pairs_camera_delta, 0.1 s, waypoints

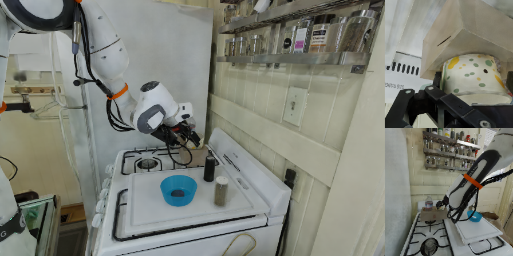R -3 66 895, 41 61 68, -68 -29 67, 81. Camera 504, 4 -94 -33

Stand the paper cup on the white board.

position x=+9 y=+2 z=+7 rotation rx=-0.1 ry=+0.7 rz=-0.6 grip=+1
